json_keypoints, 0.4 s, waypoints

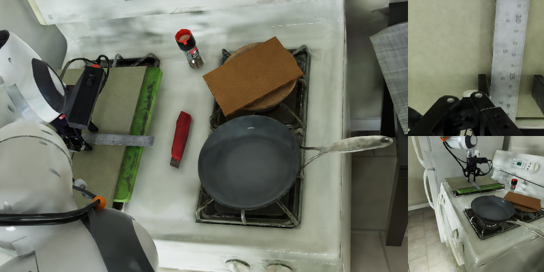R 656 261 72, 0 0 -100, -97 23 0, 46. Camera 109 -230 901, 50 22 -84, -5 -96 -28
{"arm": {"points": [655.5, 261.2, 192.1, 688.0, 253.5, 72.2, 623.7, 268.8, 72.0]}}

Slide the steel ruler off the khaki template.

{"arm": {"points": [659.3, 262.6, 187.5, 691.5, 254.7, 67.6, 627.8, 269.9, 67.4]}}
